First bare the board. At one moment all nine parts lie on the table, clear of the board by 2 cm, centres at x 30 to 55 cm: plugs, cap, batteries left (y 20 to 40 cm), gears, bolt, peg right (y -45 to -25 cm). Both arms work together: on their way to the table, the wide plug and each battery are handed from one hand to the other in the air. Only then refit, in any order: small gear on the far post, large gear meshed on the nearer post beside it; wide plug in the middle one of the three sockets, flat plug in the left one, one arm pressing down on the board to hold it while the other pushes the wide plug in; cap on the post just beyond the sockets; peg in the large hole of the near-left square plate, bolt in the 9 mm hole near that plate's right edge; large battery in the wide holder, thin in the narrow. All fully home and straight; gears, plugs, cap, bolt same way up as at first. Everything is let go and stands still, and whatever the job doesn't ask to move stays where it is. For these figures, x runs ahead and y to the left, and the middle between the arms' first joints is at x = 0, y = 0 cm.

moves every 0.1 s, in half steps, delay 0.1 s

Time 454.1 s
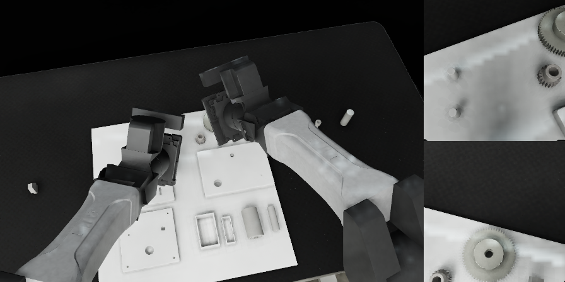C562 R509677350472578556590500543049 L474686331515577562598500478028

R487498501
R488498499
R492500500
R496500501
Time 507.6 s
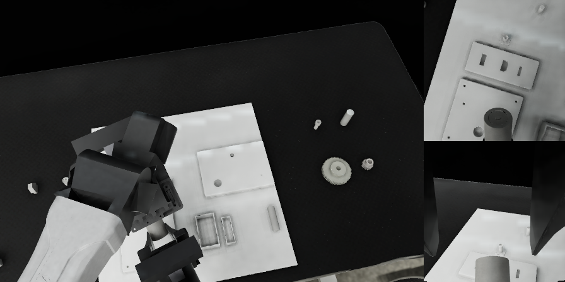C562 R473670294454519587589501546029 L471653293485594531589500546063

R497498505
R501502502
R503502503
R503500503
R503502503
L495514505
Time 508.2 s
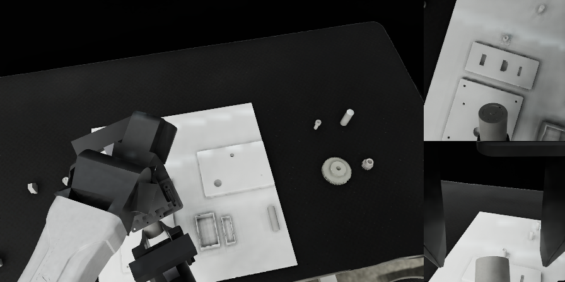C562 R471669294454518587589501546029 L471653293485594531589500546063

L489528510
L487544517498498500500
L485554519
L482556520
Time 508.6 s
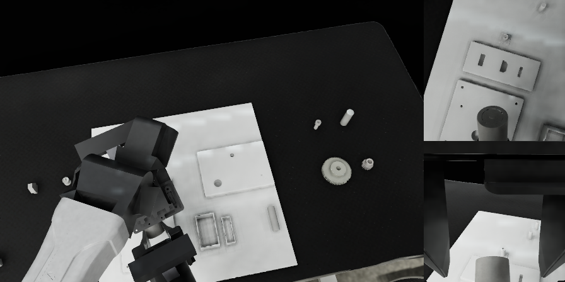C562 R472670294455519587589500546029 L472656294485594532589499546063

L481560518493500502500
L483554516493500502500
L488552515493500502500
L487548511491500502500
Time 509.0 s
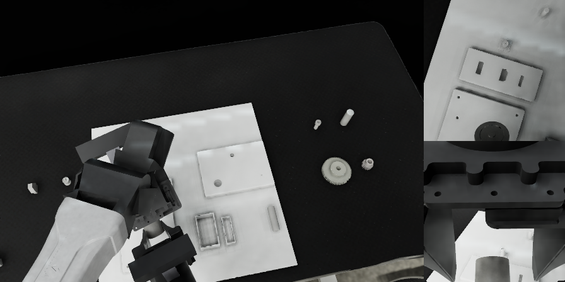C562 R472670294455519587589500546029 L470661296485593533589498546063

L487544509491500502500
L487538509493500502500
L490534508493502502500
L490530508493502502500
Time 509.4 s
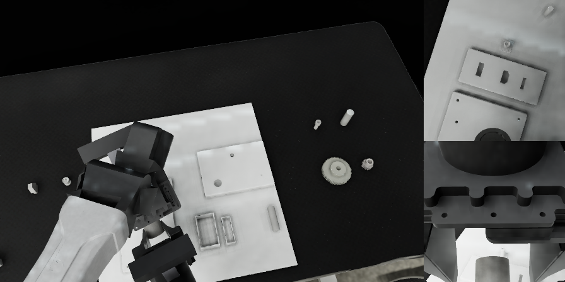C562 R472670294455519587589500546029 L470664297485593532589499546063

L490530508493500502500
L490530508494500500500
L490530508494500500500
L491524502494500500500
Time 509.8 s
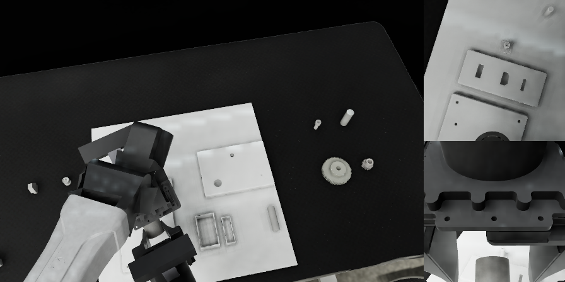C562 R472670294455519587589500546029 L469665297484593532589499546063

L496514501
L501504502
hold
hold
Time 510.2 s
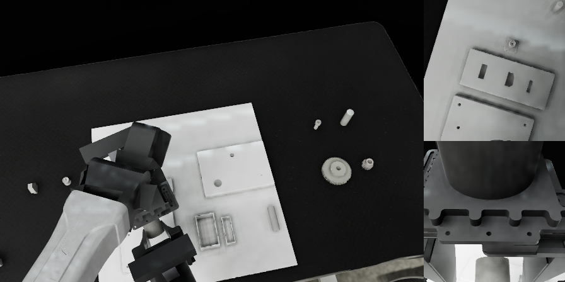C562 R472669294455519587589500546029 L468668297484594530589501546063

hold
hold
L500498502500500500460
L500498502500500500460
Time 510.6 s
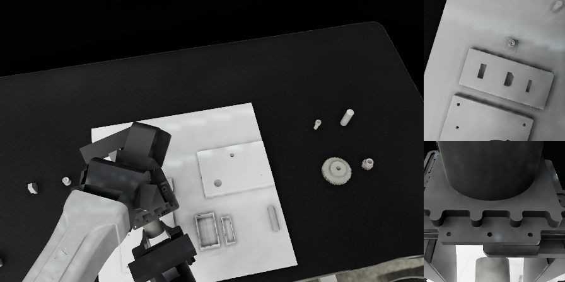C562 R472669294455518587589500546029 L469668297484594530589500546056

L500498502500500500460
L498496500500500502470
L498498500500498502471
L500496502502498500471
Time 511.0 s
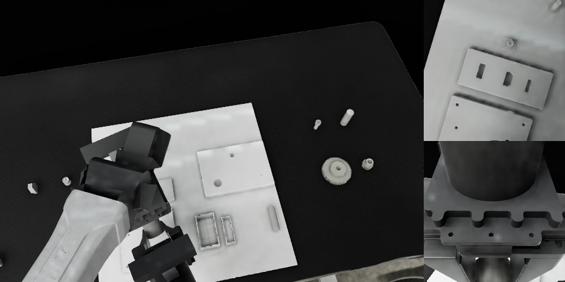C562 R472669294455518587589500546029 L469668297485594530589500546030

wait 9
R500500500500500500519
R500500500500500500519
R500500500500500500518
hold
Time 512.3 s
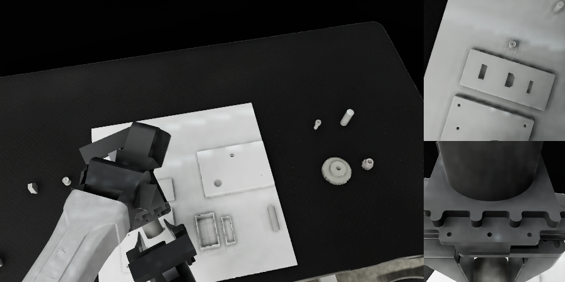C562 R472669294455518587589500546048 L468668297484594530588501547030

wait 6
R504500493
R506502485
R516506469
R527508453
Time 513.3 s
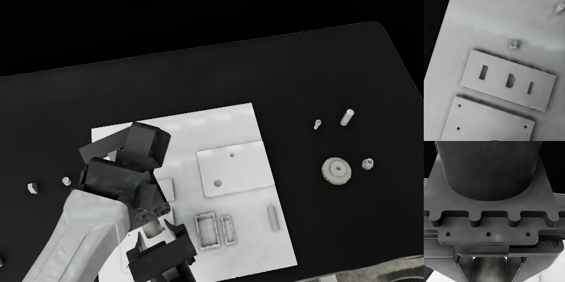C562 R472669294455518587589500546048 L468668297484594530588501547030

R539512446497502497500 L495498511
R547500452496504501500 L490496524
R554490468493508504500 L474498528498502500490
R561492479491510504500 L458506526494502500490
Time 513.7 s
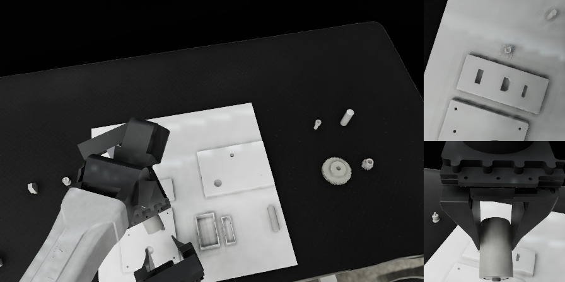C562 R476672287455521587589498546048 L468666300485594532588498547030

R572494485485512502500 L439518505486502498490
R580496487481512501500 L428522492484504498490
R593492491479516503500 L401524477481504495490
R602492495476518504500 L378526467477506492490
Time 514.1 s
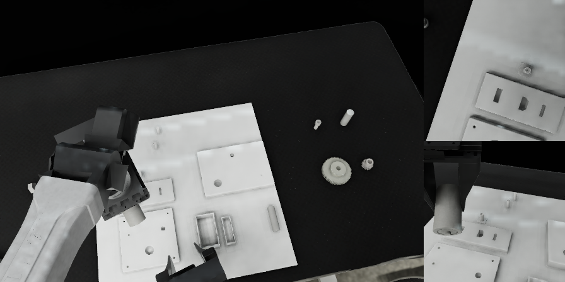C562 R488672284461530587591496542048 L458665302486595529587499548030

R606494496474518506500 L361530456472508489490
R603496493472518505500 L356532449470510488490
R600502489469516507500 L364534451471512486490
R599504486469514507500 L370532460475514485490
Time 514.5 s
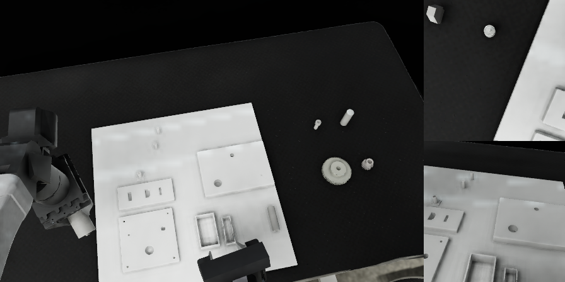C562 R507670284474543587595496530048 L434667296490598516586500551030

R592508487471512507500 L386528471481516487490
R585510485472510505500 L399524474483514487490
R570516483475506502500 L427540477481514487490
R560516482477504502500 L444556477479512486490
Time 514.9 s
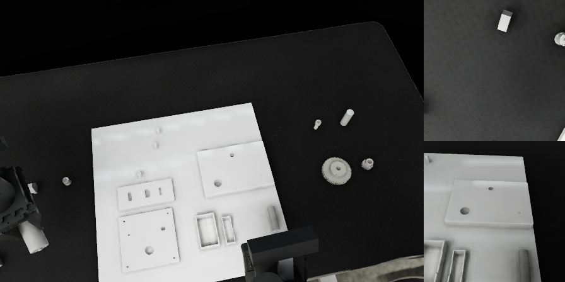C562 R524669284484554582598498520048 L415670291498600505586499550030

R547520485481502503500 L471576478474510487490
R540522490483500502500 L489586477472508487490
R524534496486496498500 L501574482476506488490
R517546498486494497500 L502558484482504491490
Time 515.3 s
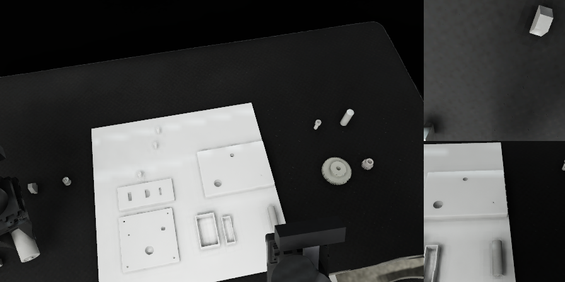C562 R532670285488560579599501514048 L410680288504600493588500547030

R508552502488494497500 L501536490489502495490
R506556501491494496500 L498526493493502496490
R505550497491492496500 L498522493493502496490
R506542493491492496500 L498526493493502496490
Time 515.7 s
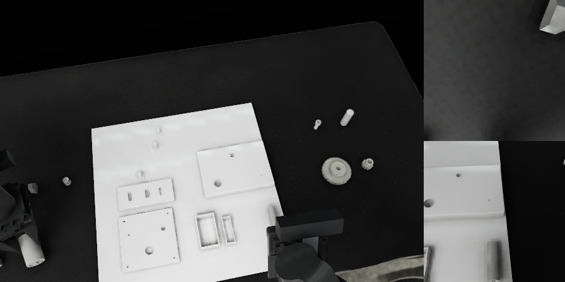C562 R533674288488562578599501514048 L410684287506599489588500547030

R507532489493494496500 L498522491493500496490
R503524486494494499500 L498518491493500496490
R506522485494496499500 L498516493495500497490
R505520487494496499500 L498516493495500497490
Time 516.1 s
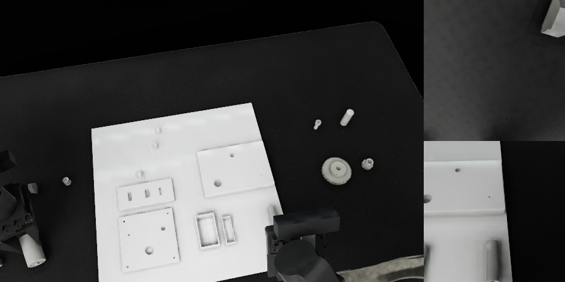C562 R533676288488563577599501515048 L410685287507599488589500546030

R505520487494496499500 L498516491494500499490
R505520487494496499500 L498516491494500499490
R505516489 L498514491
R501508494 L498508493
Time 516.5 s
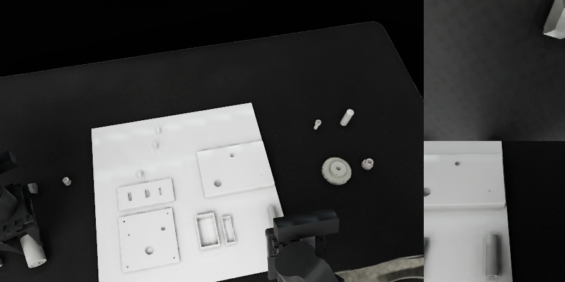C562 R533678287487564576599500516048 L410687287507599487589500547030

L499504496
L499502496
L501502496
L501502496
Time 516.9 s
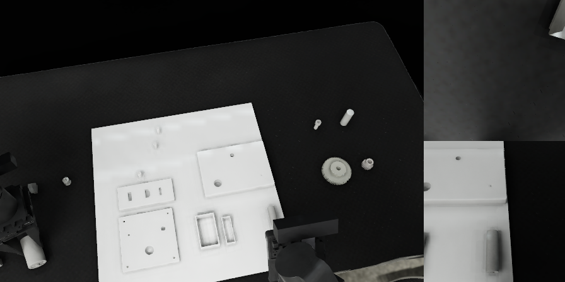C562 R533679287487565575599500517048 L410687287508599486588500547030

L501502496
L501502496
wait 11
R498500516500500500486 L500502498498500500519
R494502531500500500486 L500502498500500500519
R489506549 L500502500500500500518
R484504562 L499498504
R477498564 L495480511508500502500
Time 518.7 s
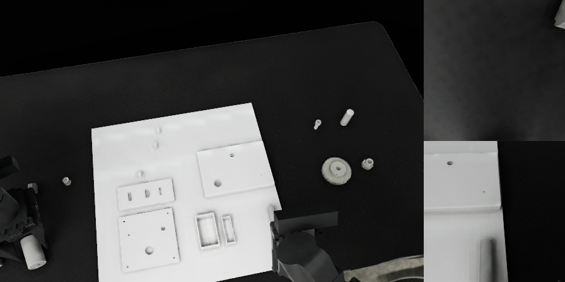C562 R534681291489565575599500514034 L411688285508598484588500547048

R472494561501494502500 L494464517513500505500
R476506537502494500500 L490434522522500510500
R481516518 L489406526529500514500
R485516509 L498388531535500515500
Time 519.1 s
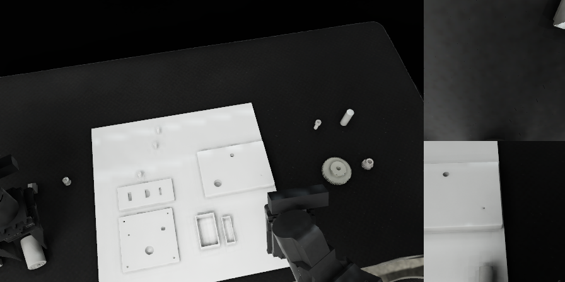C562 R533683299489564576599500515034 L410686286508599486589500547047

R492520500 L511388530537502516500
R497524495 L537412524529500514500
R498526491495498497500 L560436517522500510500
R498520493495498497500 L595446516522498510500
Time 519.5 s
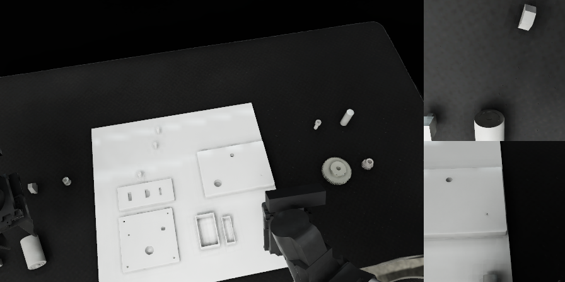C562 R532684300488563577599501515034 L412673289502600500589498545047

R498516493495498497500 L616444515524496512500
R497512495 L632434515526494513500
R497512495 L640430517529492514500
R497512495 L640432517530488512500
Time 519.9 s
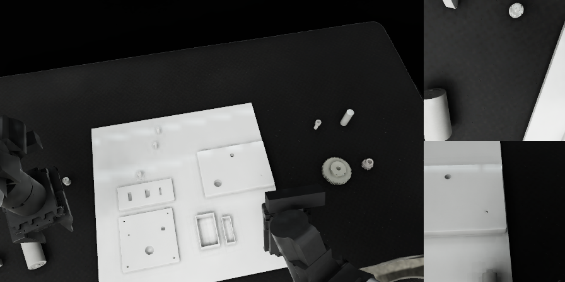C562 R532684300488563577599501515034 L431668291497600508591499541047

R497512495 L637436513528486511500
R497508495 L631438513528484511500
R497504497 L625440513528484511500
R496502499 L604442514529484509500
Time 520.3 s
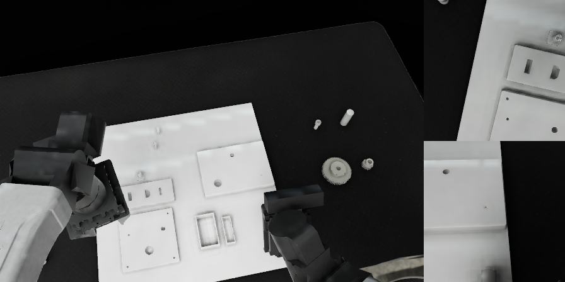C562 R532686300489564576599500515034 L455662292491598518592501540047

R496502499 L586438520529484507500
L558438523528486503500
L540444523524488502500
L520456518518490501500
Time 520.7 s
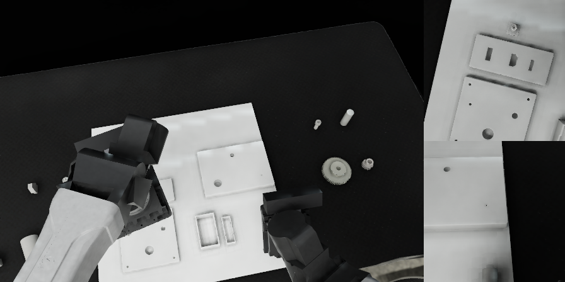C562 R532686299488565575599500515034 L469659292486596524591503542047

L511460515515492500500
L507466514513494497500
L509466515513496497500
L509468515513496497500
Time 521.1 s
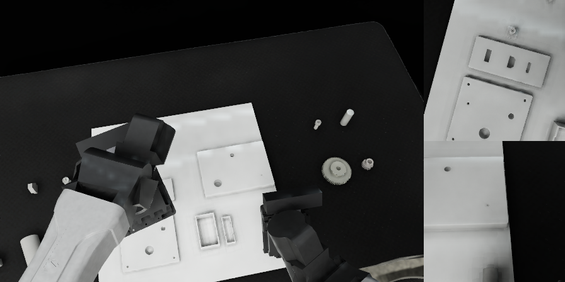C562 R532686299488565575599500516034 L470658292484595526590503544047

L509468515513496497500
L508472510511498499500
L507478506509498498500
L504484501
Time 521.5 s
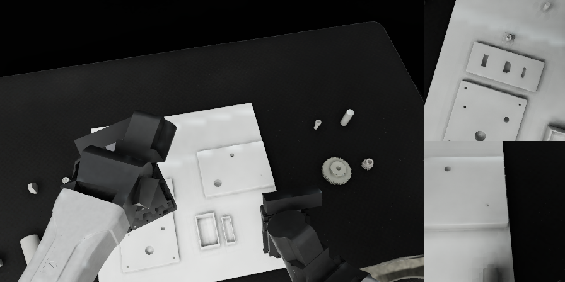C562 R532686299488565575599500516034 L471656294484594529589502546047

L500486500
L500490500
L500496500
hold
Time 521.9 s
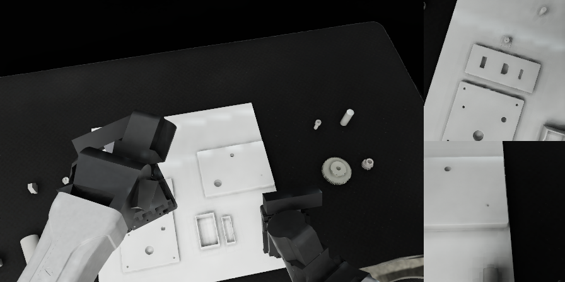C562 R532686299488565575599500516034 L471654294484594530589500546047

hold
hold
R500498502502500500465
R500498502502500500465
R500498502502500500481
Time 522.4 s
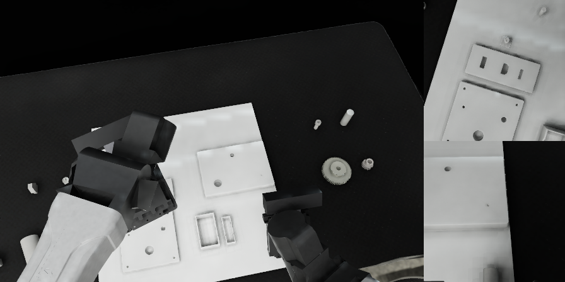C562 R532686299488565575599500516015 L471654294484594531589500546047

R500498502500500500488
R500498500500500500488
R500498502502500500488
hold
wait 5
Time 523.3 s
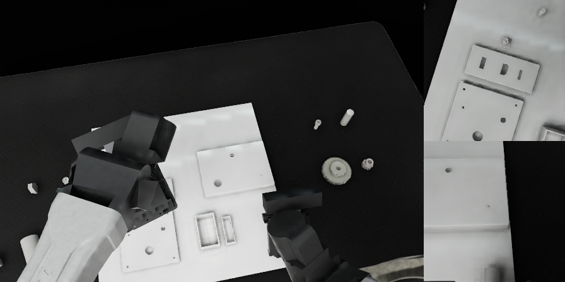C562 R531686300488564576599500516012 L471654294484594531589500546047

hold
R500484502505500503490
R497466505511500507490
R491436510519500515490
R486414513526500519490
R469420507529496518490
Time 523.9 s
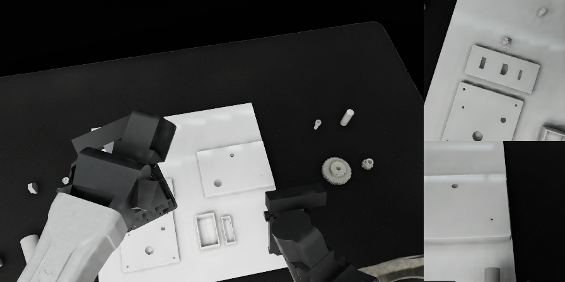C562 R530680301485558580599504516012 L471654294484594531589500546047

R455438499527494515490
R436468486523492508490
R425490477520492503490
R406508465521490499490
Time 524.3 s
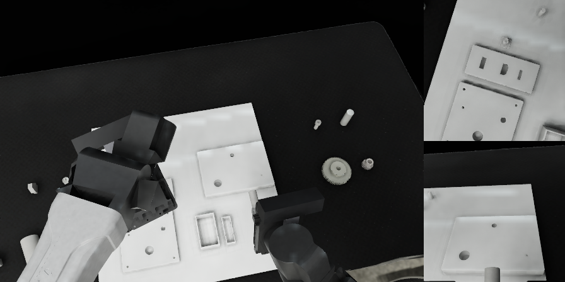C562 R518668301472542586596510526012 L471654294484594531589500546047

R392522462524488496490
R388522461526488494490
R391520466527490490490
R404508481525494490490
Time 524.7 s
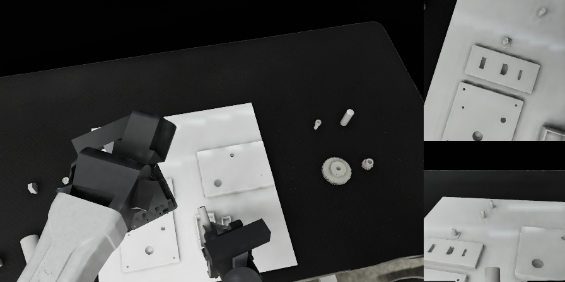C562 R494670294457527586590509542012 L471654294484594531589500546047

R411498494522496493490
R426496516516502494490
R432500530510504494490
R450498533505506495490
